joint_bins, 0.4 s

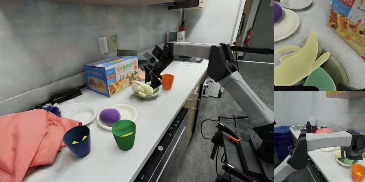R joints -30 140 139 -65 -44 -62, 514 -195 43, 61 46 -65, 64 -77 6, 74. Camera 288 473 374, 37 -81 -45, -92 -39 -5

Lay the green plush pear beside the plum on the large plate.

128 128 128 128 128 128 250
